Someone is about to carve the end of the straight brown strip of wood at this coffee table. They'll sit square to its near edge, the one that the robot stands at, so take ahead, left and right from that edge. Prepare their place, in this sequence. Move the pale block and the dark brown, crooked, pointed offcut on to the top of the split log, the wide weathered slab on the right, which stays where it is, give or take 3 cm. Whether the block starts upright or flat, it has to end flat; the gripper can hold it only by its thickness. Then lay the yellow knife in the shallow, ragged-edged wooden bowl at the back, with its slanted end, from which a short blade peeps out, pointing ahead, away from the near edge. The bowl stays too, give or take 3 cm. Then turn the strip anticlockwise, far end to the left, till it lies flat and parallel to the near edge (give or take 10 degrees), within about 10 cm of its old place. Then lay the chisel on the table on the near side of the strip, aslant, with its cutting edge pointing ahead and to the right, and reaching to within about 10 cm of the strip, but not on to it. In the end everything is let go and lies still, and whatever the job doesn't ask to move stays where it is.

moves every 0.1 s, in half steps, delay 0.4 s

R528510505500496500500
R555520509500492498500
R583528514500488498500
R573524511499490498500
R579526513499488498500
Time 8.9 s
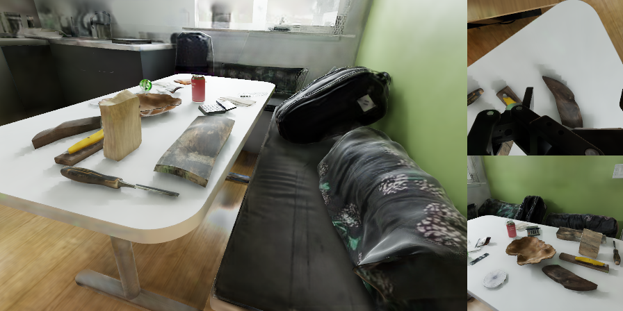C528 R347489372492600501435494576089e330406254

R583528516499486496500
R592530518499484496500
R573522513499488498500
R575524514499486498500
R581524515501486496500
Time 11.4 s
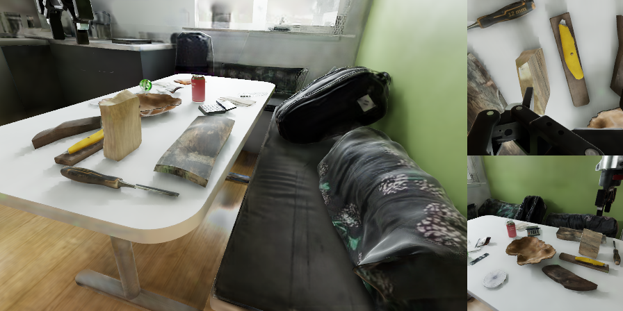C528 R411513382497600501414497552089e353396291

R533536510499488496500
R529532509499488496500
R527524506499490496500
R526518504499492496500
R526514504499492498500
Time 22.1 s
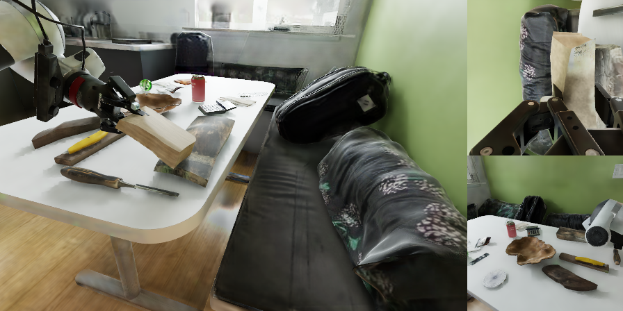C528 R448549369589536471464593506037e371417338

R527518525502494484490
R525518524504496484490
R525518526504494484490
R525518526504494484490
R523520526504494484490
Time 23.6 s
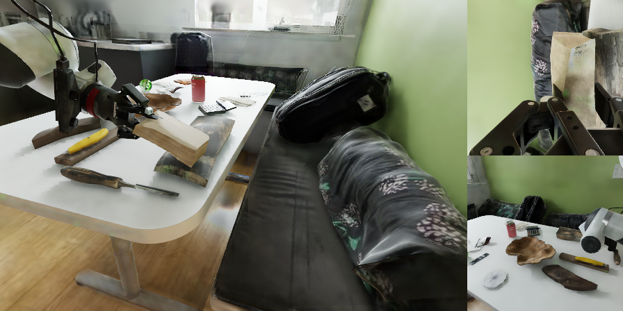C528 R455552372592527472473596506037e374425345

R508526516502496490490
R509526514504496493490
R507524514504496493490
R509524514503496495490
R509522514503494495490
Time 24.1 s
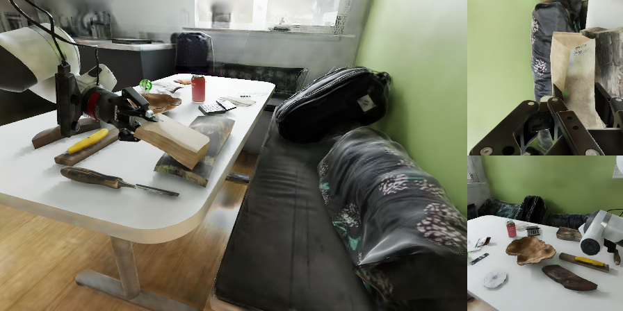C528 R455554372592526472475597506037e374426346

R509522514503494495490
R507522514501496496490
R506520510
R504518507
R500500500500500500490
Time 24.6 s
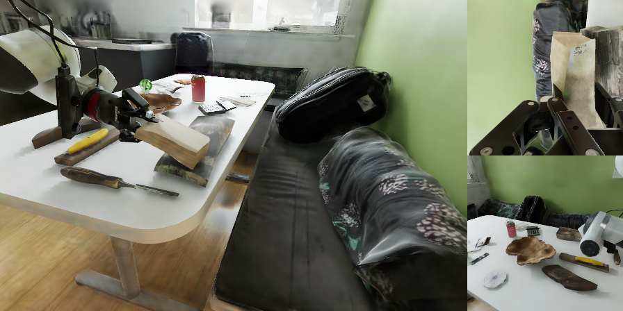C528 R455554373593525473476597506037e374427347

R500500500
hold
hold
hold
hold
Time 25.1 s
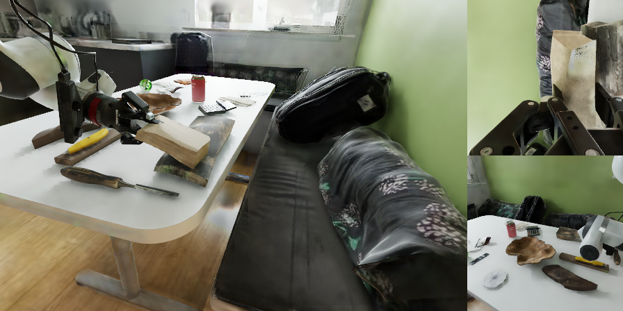C528 R455555374594522474479598506037e373430349

R503498497501500504515
R505498495500500508515
R507502496502500511533
R508504494501500513527
R506504493501500513536
R502504492501500515527
R498508493501500515517
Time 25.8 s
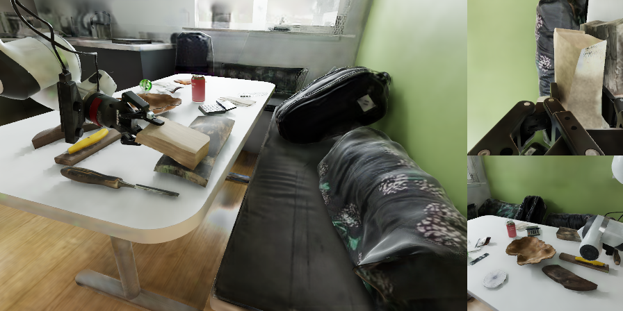C528 R455556374594522474478597506047e373430349

R495512495501500515508
R495514497501500513500
R495518497501498513500
R490514498500498510500
R486512497498500508500
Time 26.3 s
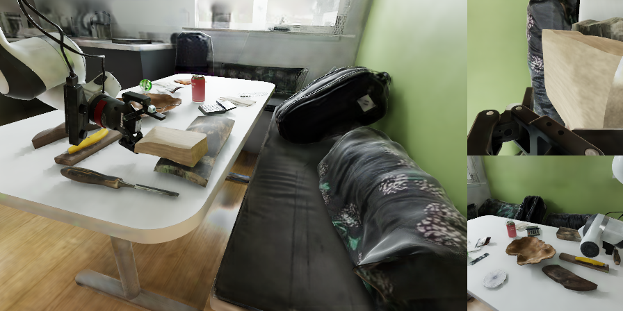C528 R457559374593527474474596508089e375430349

R467506500498500508500
R445502507498500508500
R425496511499500512500
R411488512500502516500
R405462510505506530500
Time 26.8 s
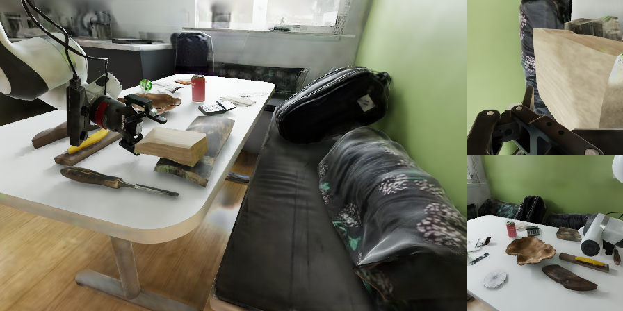C528 R458560374592530475471595509089e376430348

R405438508511508542500
R409418509515510551500
R410406505518510556500
R409410503518510556500
R404420504518510554500
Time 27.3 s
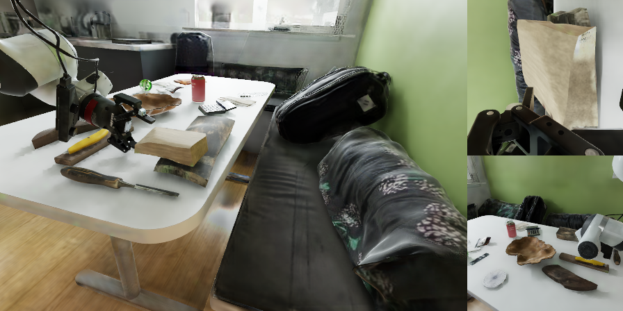C528 R448562379590536477466593510089e374429348

R421442496511506542500
R415460502510504537500
R407474509509504539500
R409482511510504537500
R408484517510504537500
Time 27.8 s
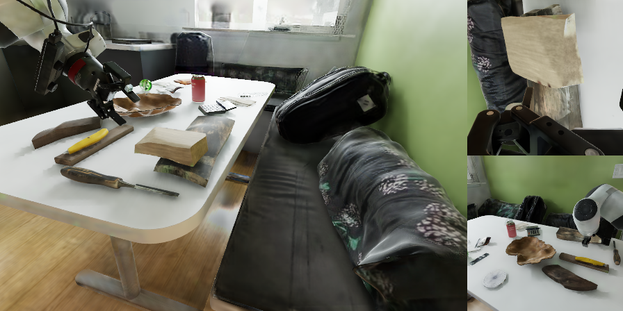C528 R434550387572565478439576525089e370412332

R405484520512504536500
R401486526512504536500
R400486530512504538500
R400486532512504538500
R403484535512504536500
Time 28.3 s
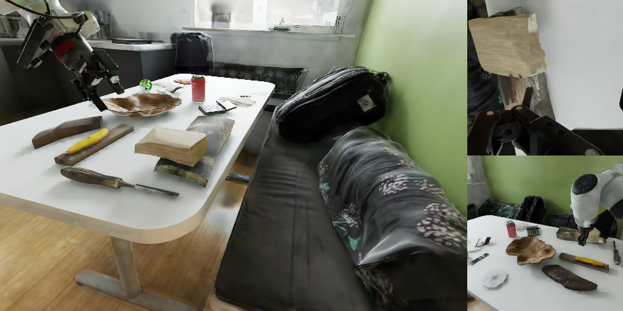C528 R420547393556581481426559532089e368407325

R405484537512504536500
R404486539512504536500
R406488539514504536500
R407500535512504534500
R408514533512504534500
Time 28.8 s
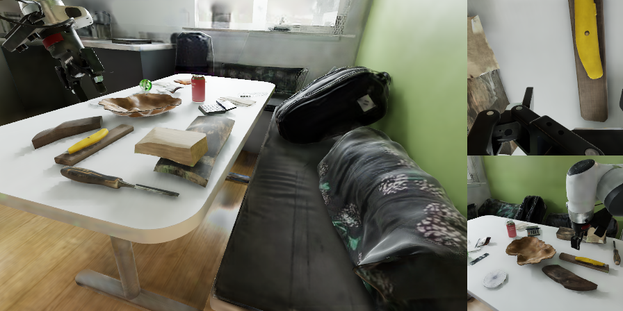C528 R405547400539591486417541539089e366406323

R411524530511504531500
R429524522508502527500
R441532515505502522500
R452532511504500517500
R457532508505500515500
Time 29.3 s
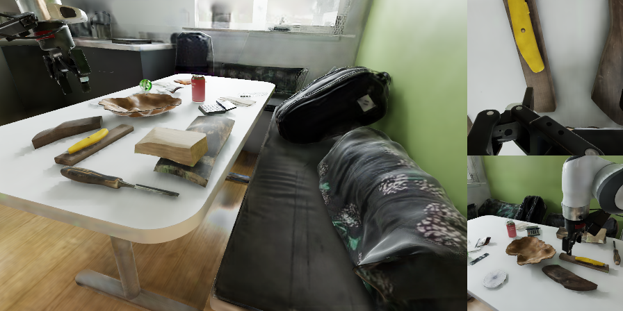C528 R387547409517598494413518545089e366406324

R459528509505500515500
R464522506503500513500
R468516505504500511500
R472512504504500511500
R472510504502500511500
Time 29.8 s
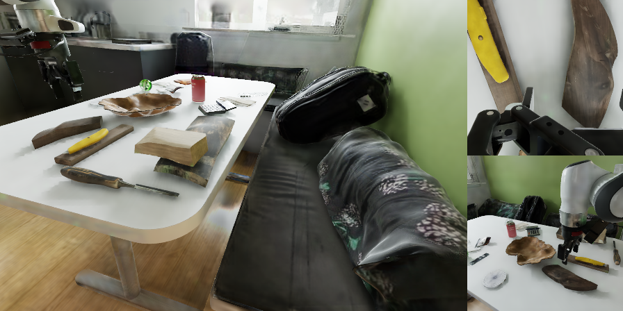C528 R379553412508600497412508547089e367408327

R474508504502500511500
R474508504502500509500
R477506503502500509500
R481502502502500507500
R484498500501500506500
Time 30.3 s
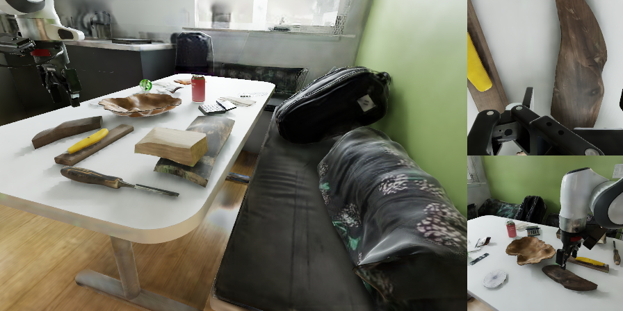C528 R375557414503600499412504547089e369411330

R485496501501500506500
R486494499
R486494499
R488494497
R493496496
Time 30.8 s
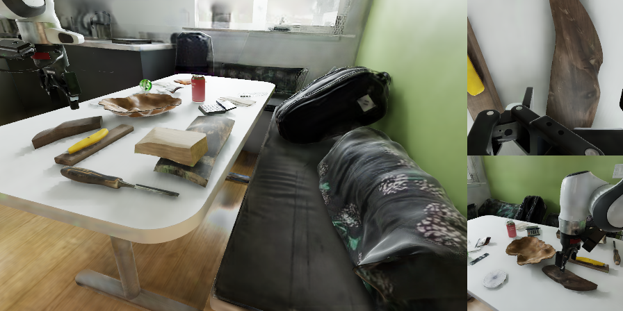C528 R374559414502600500412502548089e369411331

R497496495
R499498496
R501498494
R501498494
R501498494
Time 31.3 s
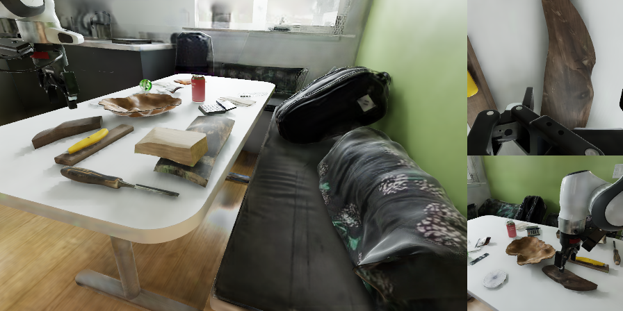C528 R372559415499600500412499548089e370411331

R499498494
R499498496
R501496496
R500496498
R500496498
R500496498
R500496498
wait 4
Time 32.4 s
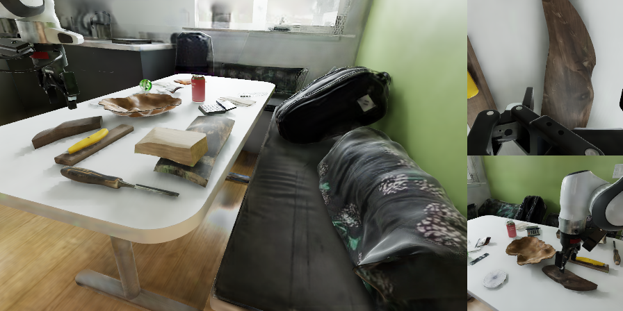C528 R372558414499600500412499547089e370411331

hold
R500530502
R501554504
R501570506
R501574513
R503572515
R504564519
R505556524
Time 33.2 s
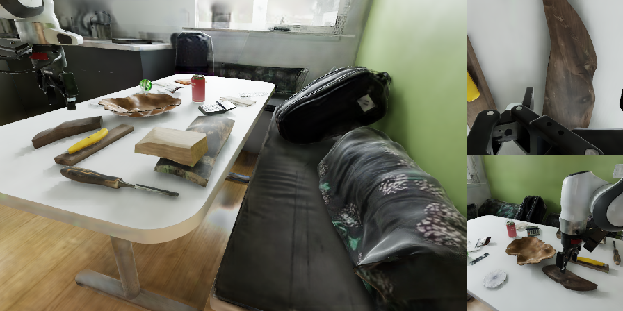C528 R372560413499600499412500548089e370412331

R506550526
R507544524
R505542524
R505542522
R505542522
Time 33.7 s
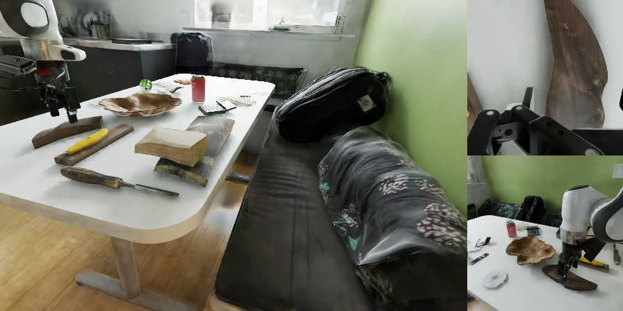C528 R371569412498600498412499547089e372416336

R505538522
R505532522
R506528520
R506524520503502495500
R506522520503502495500
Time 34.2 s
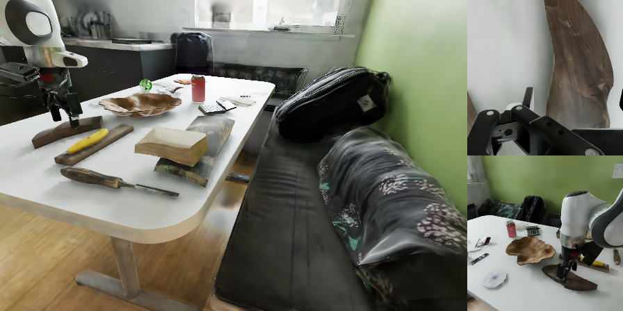C528 R371572412498600498412499547089e372418339

R502520517
R499516512
R501508506
hold
R502496499500500500460
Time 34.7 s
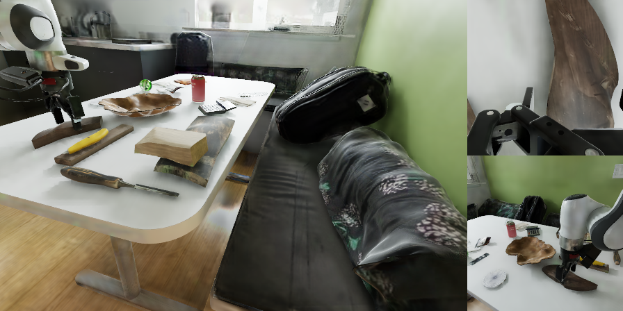C528 R372574413499600499412500548089e372420341

R502494499500500500460
R501496496500500500460
R497498495500500500460
R497496495500500500460
R497496495500500500460
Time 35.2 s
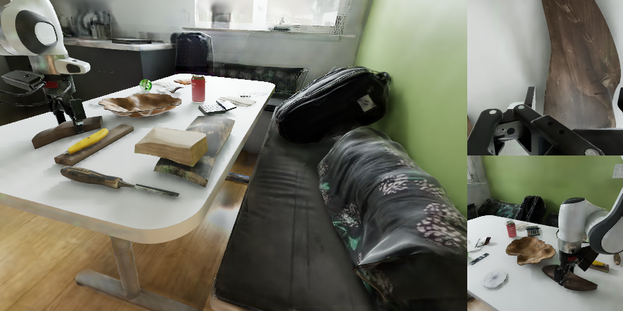C528 R372577415500600500412500548082e372422343

R499496496
R499496496
R499496496
R497496495
R499496496
R499496496
R499496496
R499496496
R499496498
hold
R500496502
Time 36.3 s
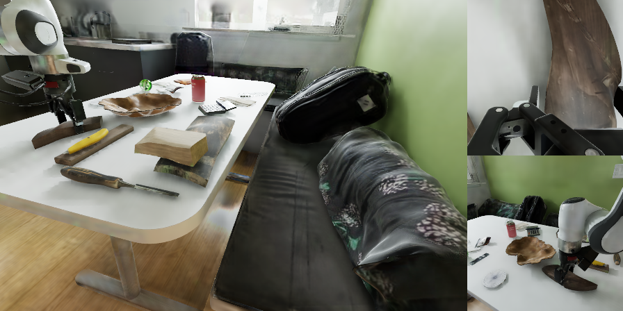C528 R372577415500600500412500548079e372422343

R501496504
R501496504
R501498504
hold
hold
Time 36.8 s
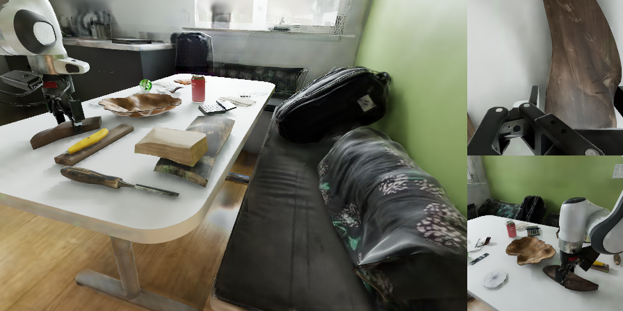C528 R372577414500600500412500548079e372422342

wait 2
R500454502
R500406502
R500364498
R504338491
R515330481
R524334477
R547370476
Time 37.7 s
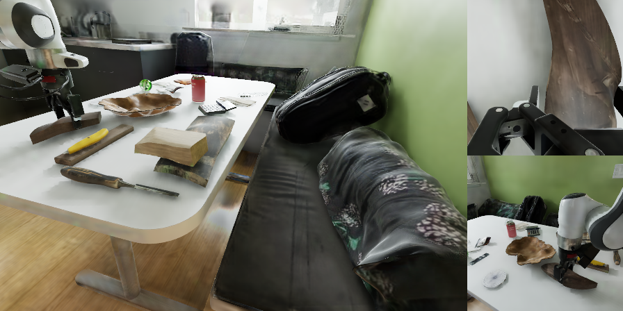C528 R371571416500600501413500548079e371419339

R567408479
R580440482499496504490
R559472487499496506490
R562490492499496506490
R568498498499496506490
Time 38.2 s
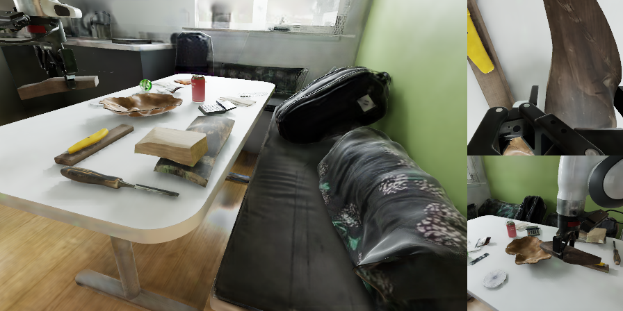C528 R374544417502600501413501549079e365406324

R582500501499496506490
R568500506499496506490
R573502511499496506490
R579506515498496508490
R588508517498496508490
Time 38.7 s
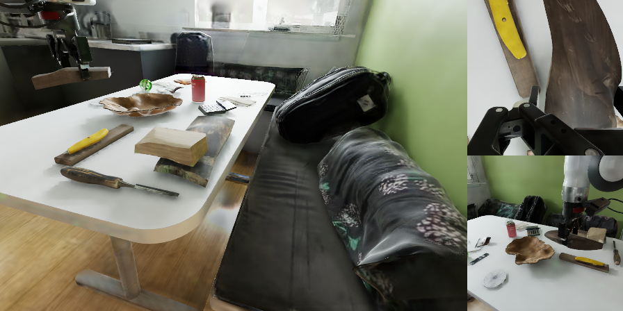C528 R389536414503600501413502549079e366403318

R572512517498496508490
R576514518498496508490
R580514519498496508490
R590512517498496508490
R574512518500496508490
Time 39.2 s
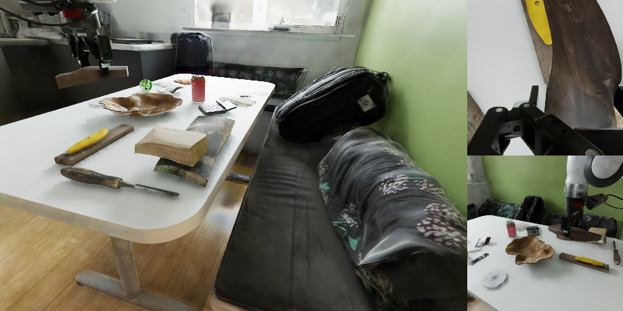C528 R403534413504600502413503549079e369404318

R580512517500496508490
R582514518500496508490
R592514518498496508490
R574514518500496508490
R578516517500496508490
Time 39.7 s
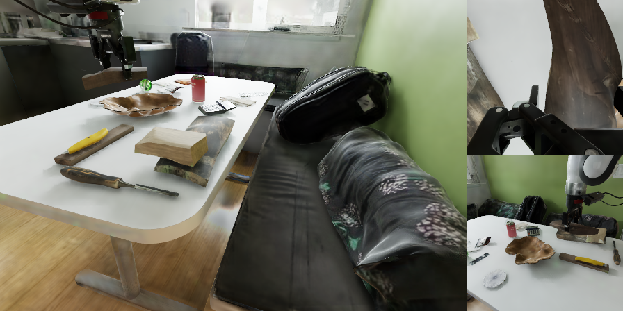C528 R418534414504600502413503549079e374406320

R584516518500496508490
R595516516500496508490
R578516517500496508490
R580518517500496508490
R585518516500496508490
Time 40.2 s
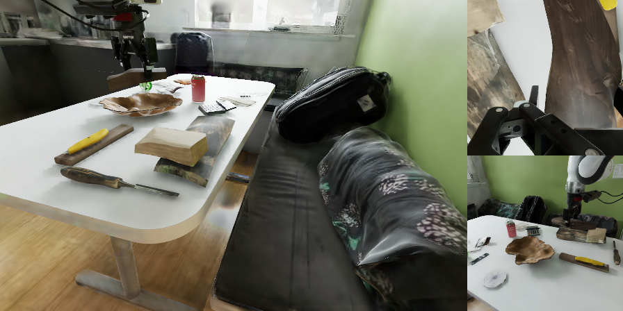C528 R432534414504600502413502549079e380409322

R594518518501496506490
R578518517501496506490
R583526516501496506490
R585532514500494508490
R597538515500494508490
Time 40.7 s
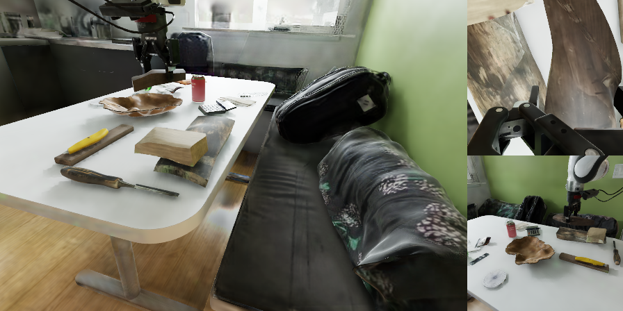C528 R446534414504600501413503549079e386413324

R579536515502496509490
R579550515502496507490
R576562516502496507490
R583572516501496506490
R567562514501496506490
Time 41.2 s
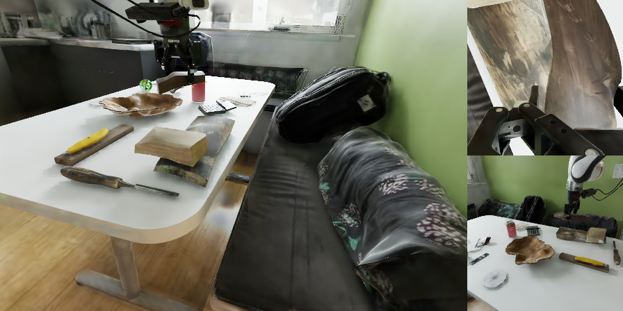C528 R461535415504600501413503549079e393419327

R558576514501496506490
R549584512501494506490
R543588510501494506490
R541586510501494504490
R535566510503496503490
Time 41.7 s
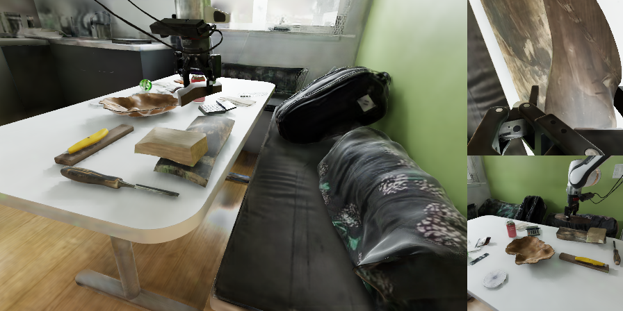C528 R472542415504600502413502549079e399427330

R530558511503496503490
R524552510504496501490
R520550509504496501490
R519544507504496501490
R518542504
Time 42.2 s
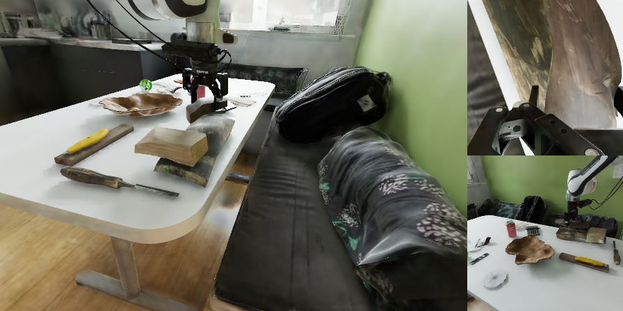C528 R477554416502600501413501549079e405436333

R518542504
R518542504
R518544504
R518544504
R518540504
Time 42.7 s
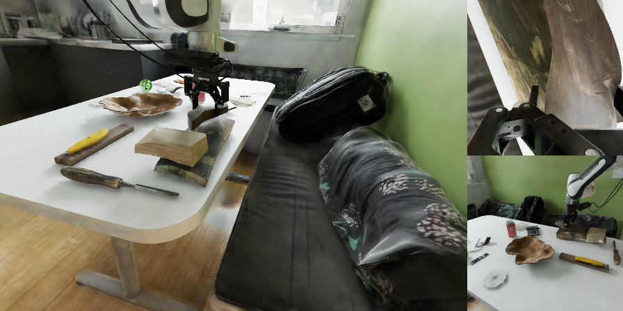C528 R477558416501600502413500550079e406439334

R518534504
R518528504
R518524504
R518524504
R514522503
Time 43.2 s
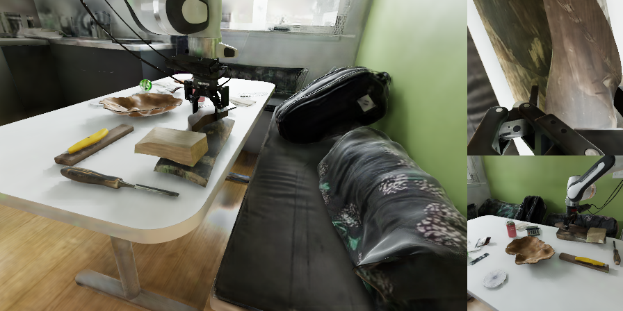C528 R477561416501600502413500550079e407440335

R509518504
R503510505
R499502504
R498496501
R498494501
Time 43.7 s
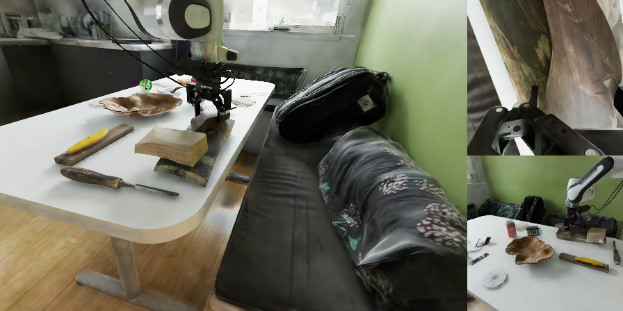C528 R479564416502600502412500548079e408443335

R496494499
R495496497
R495498497
R495498497
R495498495
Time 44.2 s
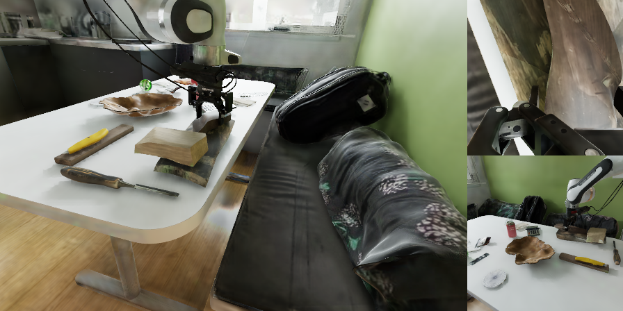C528 R480565417501600503412499548079e408445336

R497498495
R497498495
R497498495
R497498495
R497498495
R497498495
R497498495
R497496495
R497496497
R497496497
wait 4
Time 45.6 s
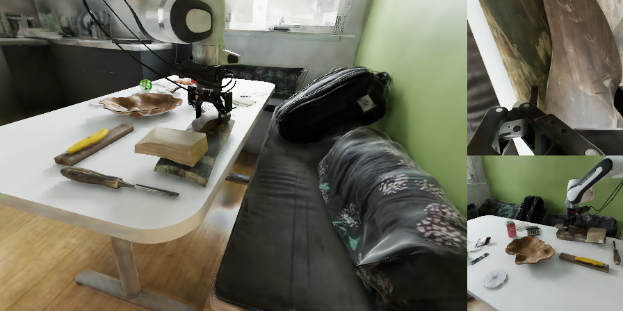C528 R480565417501600503412500548079e408444336

hold
hold
R501504502500500500514
R501506502500500500510
R501506502500500500510
R501506502500500500505
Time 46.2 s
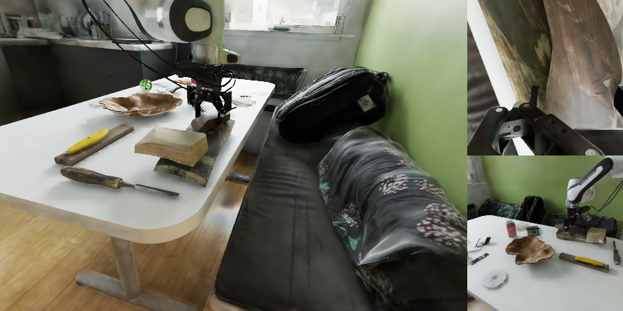C528 R479564417501600503412499548079e408444335

R502484500500516500500
R500462500500532500500
R499444498500546500500
R493432496498552500500
R483436492498554500500
